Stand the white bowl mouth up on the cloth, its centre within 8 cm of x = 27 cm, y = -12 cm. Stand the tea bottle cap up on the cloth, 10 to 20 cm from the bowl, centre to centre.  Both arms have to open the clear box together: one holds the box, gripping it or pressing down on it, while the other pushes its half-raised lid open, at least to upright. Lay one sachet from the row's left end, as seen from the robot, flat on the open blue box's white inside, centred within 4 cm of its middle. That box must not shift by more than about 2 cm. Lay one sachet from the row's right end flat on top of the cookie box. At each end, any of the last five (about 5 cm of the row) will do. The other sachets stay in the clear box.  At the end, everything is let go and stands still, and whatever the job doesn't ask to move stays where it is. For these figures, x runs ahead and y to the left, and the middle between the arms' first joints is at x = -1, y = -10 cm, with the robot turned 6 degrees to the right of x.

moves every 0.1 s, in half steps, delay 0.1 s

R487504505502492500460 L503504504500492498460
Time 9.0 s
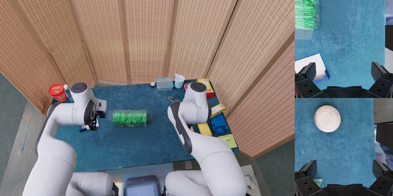C555 R560731369501600500502500400085e560647250 L433729367500600502503502400085e435647247

R474508511502484500460 L507510511500484496460
R449518522506470501460 L514518520503470494460
R430526530508458501460 L519528528503460490460
R415536534508450501460 L522538535501452488460
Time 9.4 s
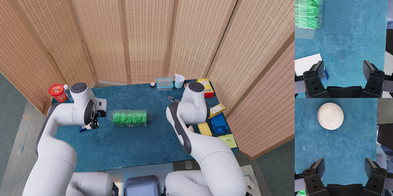C555 R555731371501600503513503401053e561646252 L434729369502600504513504401051e435647248

R411542534508446501460 L520546535501448488460
R409544535506446501460 L520548537501446488460
R409544535506446503467 L518548534501446490469
R409544535506446503476 L520546535501446490479
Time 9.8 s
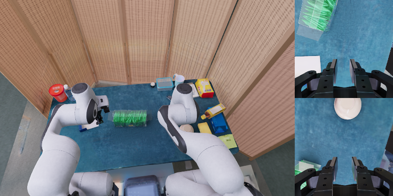C555 R543735376501600508538507408014e563644257 L438734374507600507538504407011e437645252

R411544536506444503486 L520546535501446488490
R411542536506444503500 L520546535501446488500
R409542537506444503500 L518546534501446488500
R409540539506446503500 L516546532501446488500
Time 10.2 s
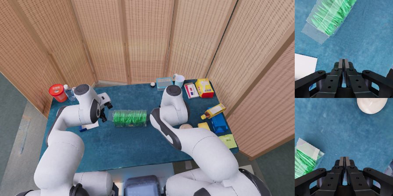C555 R531740381498599512562511422001e564642264 L441739379511599510560502420001e438643257

R406538541506446503500 L518546532501446488499
R406536543506446503499 L518546532501446488499
R406536543506446503499 L518546532501446488499
R406538543506446503499 L518546534501446490499
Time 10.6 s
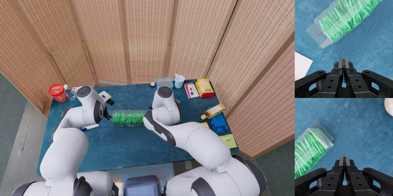C555 R520744385495599516578514439001e563640272 L444743383514598515577499436001e439642262

R406538543506446501499 L516546534501446490499
R406540545506446501499 L516546534501446488499
R406540545506444501499 L516546532501446488499
R410538544506448503499 L515544530501448488499
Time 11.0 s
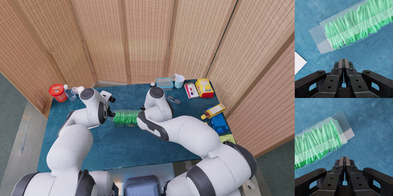C555 R507748390491598518592515463001e560639282 L448747388515597520591495458001e440641267

R419536541506454503499 L513542528501454490499
R431532536504462502499 L511536524501460492499
R452524527502474502499 L504528515499472494499
R459520523502478502499 L503526512498476496499
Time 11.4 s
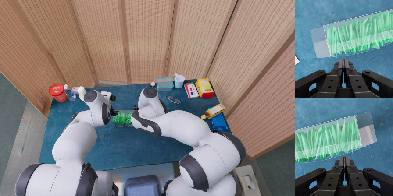C555 R496753395487597519598516486001e555639291 L450752393515596524597490479001e441640273

R463516522502480502499 L501522512500480496499
R466516518502480502499 L503520512500480496499
R468516516502482502499 L503520510500482496499
R470516517502484502499 L503520508500484496499
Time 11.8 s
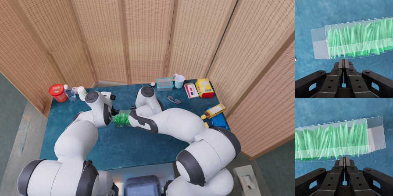C555 R493754397485597519598516494001e553639294 L451753394515596525598489486001e441640275

R470516515502486502499 L503520508500484498499
R470514515502486502499 L501520508500484498499
R472514515500486502499 L501520508500486498499
R476512511500490502499 L499518506500490498499
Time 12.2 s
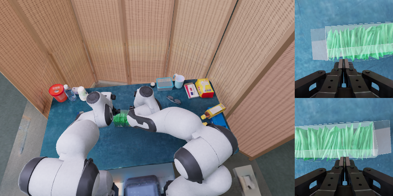C555 R490755398484597519599516501001e552640297 L452754395514595527599487493001e442639276

R483512510500494502499 L498516504500492498499
R485510508 L498514504500494500499
R487508507 L498512502
R489508507 L498512502
